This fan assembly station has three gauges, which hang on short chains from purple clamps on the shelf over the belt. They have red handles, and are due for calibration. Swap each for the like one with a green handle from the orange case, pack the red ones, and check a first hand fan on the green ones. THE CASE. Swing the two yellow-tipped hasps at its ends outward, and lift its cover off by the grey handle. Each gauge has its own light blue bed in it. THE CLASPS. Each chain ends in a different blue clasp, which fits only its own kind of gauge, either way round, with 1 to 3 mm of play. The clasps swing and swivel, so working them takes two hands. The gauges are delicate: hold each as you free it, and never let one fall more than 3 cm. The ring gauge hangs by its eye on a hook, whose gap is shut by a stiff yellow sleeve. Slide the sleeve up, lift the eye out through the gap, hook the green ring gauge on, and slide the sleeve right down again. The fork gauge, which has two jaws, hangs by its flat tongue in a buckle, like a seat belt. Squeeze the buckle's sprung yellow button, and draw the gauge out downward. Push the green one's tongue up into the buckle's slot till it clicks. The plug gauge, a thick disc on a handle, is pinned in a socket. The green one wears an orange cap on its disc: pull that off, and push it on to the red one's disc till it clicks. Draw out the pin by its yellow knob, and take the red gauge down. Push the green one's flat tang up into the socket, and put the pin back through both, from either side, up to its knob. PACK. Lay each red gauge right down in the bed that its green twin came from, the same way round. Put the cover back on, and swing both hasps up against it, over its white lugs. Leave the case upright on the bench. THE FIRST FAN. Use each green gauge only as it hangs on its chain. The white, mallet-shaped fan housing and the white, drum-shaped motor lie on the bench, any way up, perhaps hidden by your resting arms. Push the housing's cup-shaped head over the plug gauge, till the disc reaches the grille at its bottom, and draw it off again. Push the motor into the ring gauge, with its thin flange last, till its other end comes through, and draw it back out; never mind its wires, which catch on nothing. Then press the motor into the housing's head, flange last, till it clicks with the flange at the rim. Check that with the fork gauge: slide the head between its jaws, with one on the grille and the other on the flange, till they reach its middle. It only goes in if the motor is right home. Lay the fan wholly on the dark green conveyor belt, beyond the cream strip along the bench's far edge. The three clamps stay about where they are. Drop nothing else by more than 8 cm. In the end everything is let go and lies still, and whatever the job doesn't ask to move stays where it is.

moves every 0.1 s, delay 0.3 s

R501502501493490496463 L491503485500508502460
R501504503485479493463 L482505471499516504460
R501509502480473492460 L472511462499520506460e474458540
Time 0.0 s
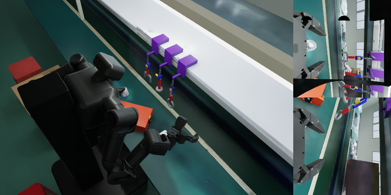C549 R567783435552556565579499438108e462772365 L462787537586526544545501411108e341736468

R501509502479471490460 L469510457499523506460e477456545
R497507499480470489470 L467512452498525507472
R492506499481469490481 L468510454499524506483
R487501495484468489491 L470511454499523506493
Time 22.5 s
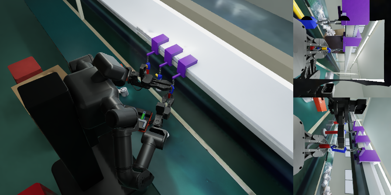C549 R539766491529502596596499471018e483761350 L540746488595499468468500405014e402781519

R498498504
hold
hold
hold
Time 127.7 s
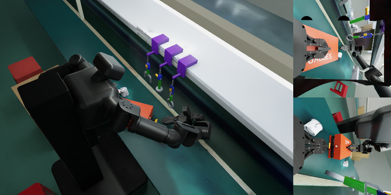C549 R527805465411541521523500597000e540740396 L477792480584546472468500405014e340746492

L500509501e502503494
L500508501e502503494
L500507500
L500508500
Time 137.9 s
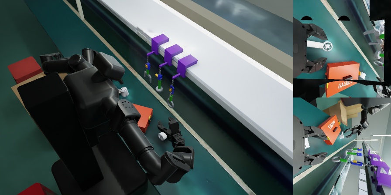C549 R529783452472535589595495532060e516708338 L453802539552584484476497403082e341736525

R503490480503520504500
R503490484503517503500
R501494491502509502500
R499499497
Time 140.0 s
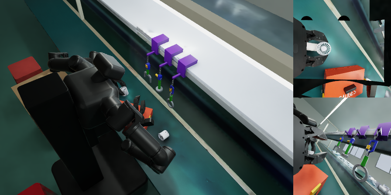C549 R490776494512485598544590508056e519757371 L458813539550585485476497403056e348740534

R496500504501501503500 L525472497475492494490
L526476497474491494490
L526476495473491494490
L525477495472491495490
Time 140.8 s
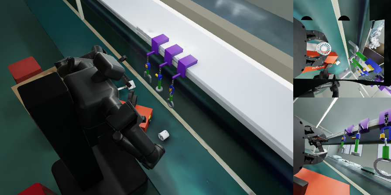C549 R480775504516480597524596516056e509769381 L475789531567552447489437423056e360756534

L524479493472492495490
L524478493472492495490
L524479492472492495490e508514484
L520483493477493496490e504510486
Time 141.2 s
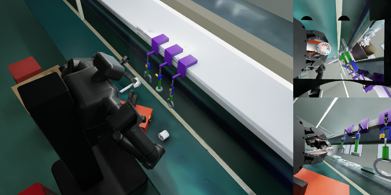C549 R480775504516480597525596516056e509769381 L485778528577522441490412454056e366763531

L515490492481495498490
L508494496490497499490
L502500498
hold
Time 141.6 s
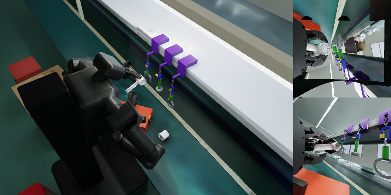C549 R480775504516480597525596516056e509769381 L494769525584495446486402487056e370769525

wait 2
R502500501 L502503489
R505500502499500500500 L503507479
R506500503498500500500 L501507474
R507500502 L499505476
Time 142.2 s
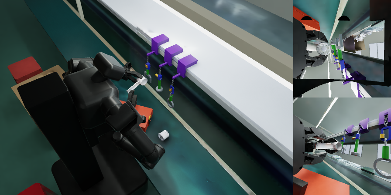C549 R480775504516479596524596516056e509769381 L495769524585492448486401492056e371771522

R504500501 L497504478
R502500501 L497503479
R500500500499499499460 L498501487
R500500500499499499460 L499499495
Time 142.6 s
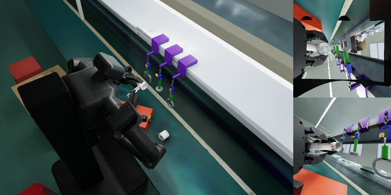C549 R482775505517481597524596515056e510768381 L496772515585492448486401492056e370773516

R501501500500500500460
R499500500500500500468
R499500500500500500468
R499500500500500500468
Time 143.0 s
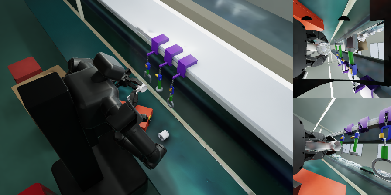C549 R483775505516482597525596514033e511768381 L495772511585492448486401493056e369773512

hold
hold
L500501500500500500527
L500501500500500500527
L500500500500500500523
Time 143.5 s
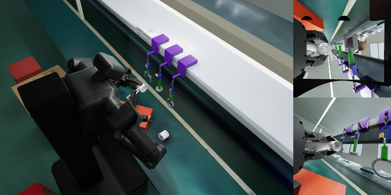C549 R483775505516481597525596514033e511768381 L495772511585492448486401493056e369773512

L500500500499500500510
L484501509
L469503519
R510506488494496492490 L465507527509498499492
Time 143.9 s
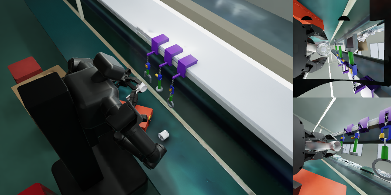C549 R482775505516481597525596514033e511768381 L495772511585492448486401492080e368773512

R519511476489492483490 L467507528518497498492
R529513468487491477490 L473501525528497496480
R529513467486489476490 L480500522536496494484
R530512471484489477490 L483496520538495492489
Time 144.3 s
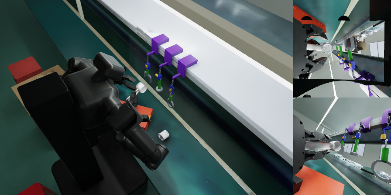C549 R484777502510486598532594510033e515763377 L484774518586494449484403485078e362769512

R529508475483490478490e510439459 L483497518537495493500
R526504480483490480490e502445464 L483498517536496494500
R526502483483490481490 L483498517536496493500
R525499487484490482490 L482499518536496493500
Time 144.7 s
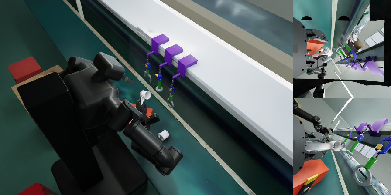C549 R493784489492508599560580498033e527740361 L475775528589512456480425437061e353763508

R525498489483490483490 L482499518536496494500
R524498492483491482490 L486499515529496495500
R525497496484491480490 L489499511523497495500
R527502507488493477490 L494500506512498498500e494492495
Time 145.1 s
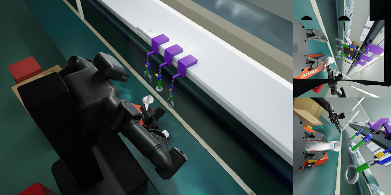C549 R500788481481539590579561490033e527721350 L468775537593524473480473406060e347757498

R532504519492494473490 L498502501e493491504
R525508534503499477490 L499502499
R522508546514504480490
R511518541515506486490
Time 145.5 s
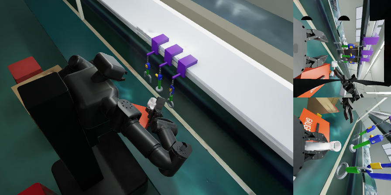C549 R511792480488563577594531489033e530717352 L464774541595525484483500401060e345754491

R508519539515506489490e499549530
R504507527511504493490e495535518 Le496495506
R501494516508502497490 Le496495506
R503490509505501498490
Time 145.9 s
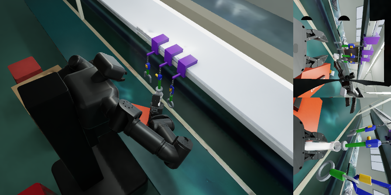C549 R521794498510548587599504486033e535729365 L464774541595526483483500401060e344753492

R502497503
hold
hold
hold
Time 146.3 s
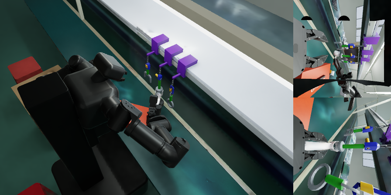C549 R521794504515539591599500484033e534737369 L464774541595526483483500401060e343752493

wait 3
R501495498499499500490
R501490497499499499490
R502485497499499497490
R501486497498499497490
R501490495
R500495493
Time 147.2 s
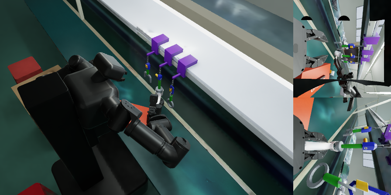C549 R522792504515540591599499484033e535735368 L464774541595526483483500401060e343752493

R500499491
R498500491
R498496493
R498492495
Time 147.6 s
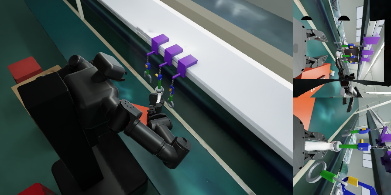C549 R522788502515541590599497485033e535732366 L464774541595526483483500401060e343752493

R499489496
R500488496499500500490
R501484497491500501490
R501479499485500502490
